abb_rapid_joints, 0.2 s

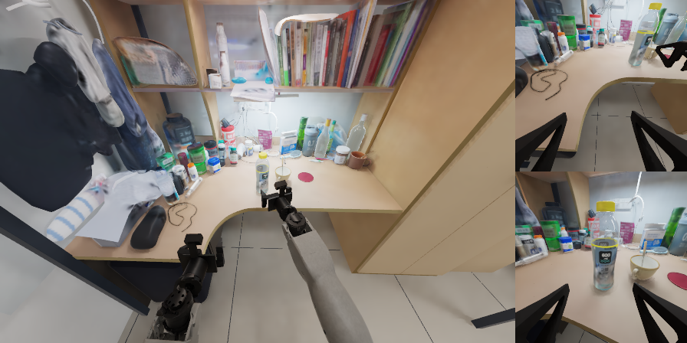R joints -8 -2 19 98 -4 -20 0, 690 0 126, 94 34 -8, 34 -94 0, 89. L joints -28 5 2 -135 9 35 -3, 453 233 103, 95 -2 -32, 0 -100 4, 89. Torso joints -415. Base. Camera 155 59 642, 79 0 -61, 0 -100 0
T_ROB_R: MoveAbsJ [-8.4,-1.5,19.2,98.3,-3.9,-20.2,0.2], vmax, fine, tool0;
T_ROB_R: g_MoveTo 89.2;
T_ROB_L: MoveAbsJ [-28.0,4.8,1.6,-134.6,8.6,34.9,-3.2], vmax, fine, tool0;
T_ROB_L: g_MoveTo 89.3;
Set_torso [-415.0];
Set_base [0.0,0.0,0.0];

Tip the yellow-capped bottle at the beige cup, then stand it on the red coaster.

T_ROB_R: MoveAbsJ [-12.7,-1.2,19.1,92.2,-5.4,-18.6,0.1], vmax, fine, tool0;
T_ROB_R: g_MoveTo 89.1;
